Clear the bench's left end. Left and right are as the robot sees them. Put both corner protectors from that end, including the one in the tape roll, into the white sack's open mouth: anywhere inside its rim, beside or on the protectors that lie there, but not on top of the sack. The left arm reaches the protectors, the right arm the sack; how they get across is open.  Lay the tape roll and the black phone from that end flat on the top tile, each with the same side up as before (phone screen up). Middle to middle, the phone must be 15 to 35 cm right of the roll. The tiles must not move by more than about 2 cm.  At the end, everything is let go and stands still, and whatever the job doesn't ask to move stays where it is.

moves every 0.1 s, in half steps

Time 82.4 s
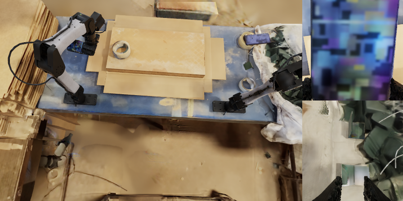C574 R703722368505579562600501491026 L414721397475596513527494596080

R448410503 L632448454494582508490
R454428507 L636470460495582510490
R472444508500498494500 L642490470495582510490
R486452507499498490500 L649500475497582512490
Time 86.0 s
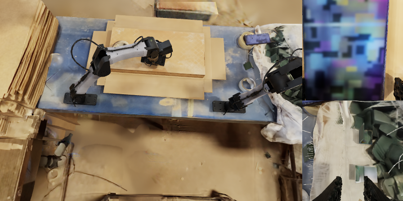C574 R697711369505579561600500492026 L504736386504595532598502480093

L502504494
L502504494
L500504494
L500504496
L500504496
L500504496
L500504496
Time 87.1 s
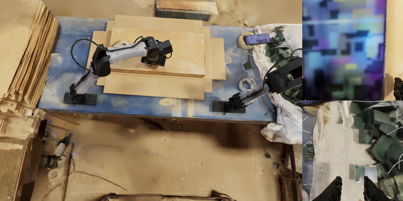C574 R697711369505579561600500492026 L504736385505595531598501479094

hold
L498484502
L498464502
L484432495
L465402490
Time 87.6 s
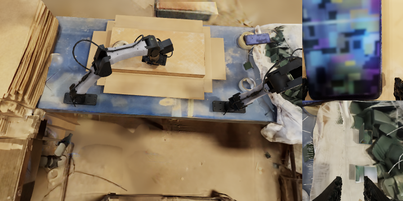C574 R697711369505579561600500492026 L505734384506596528598500479094

L439390480
L418380471
L412376467506498498500
L414380469508498496500
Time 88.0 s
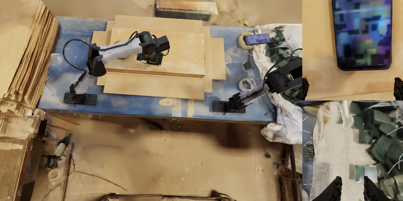C574 R697711369505579561600500492026 L497723380505596527598501478094

L431404478508496496500
L443430483506496500500
L455454491506496502500
L464464494506496502500
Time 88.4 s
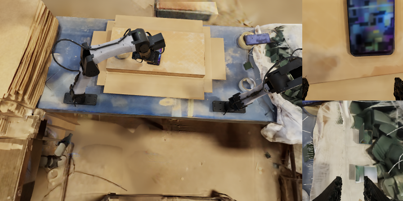C574 R697711369505579561600500492026 L493717378505596528597501477094

L468462496506496500500
L472458498508496498500
L472456500508496498500
L472456500508496498500
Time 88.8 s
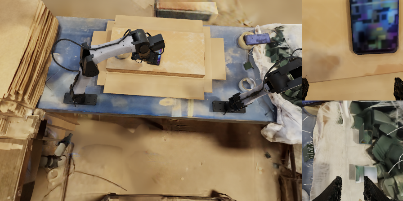C574 R697711369505579561600500492026 L492716377505596527597502477094

L476458501508496496500
L482468503508496498500
L490486507506496500500
L496500506
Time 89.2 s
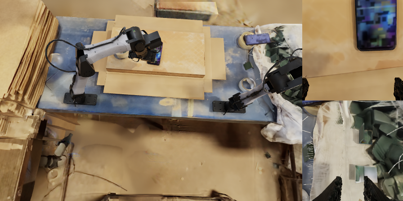C574 R697711369505579561600500492026 L489711376506595530598500478094

L500506506
L502506504
L502506504
L502506502
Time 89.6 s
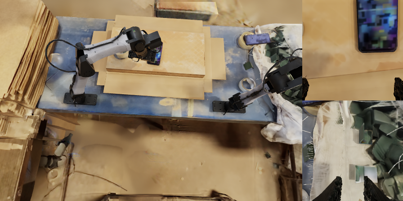C574 R697711369505579561600500492026 L489711377506595531598501479094

L502506502
L502506502
L502506502
L502506500
L502506500
L502506500
L502506500
L502506502
L504504502
L504504502
L504504502
L504504502
L504504502
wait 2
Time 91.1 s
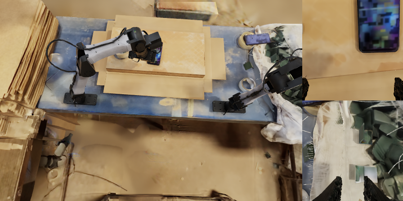C574 R697711369504579561600500492026 L489712377505595530598502479094

done
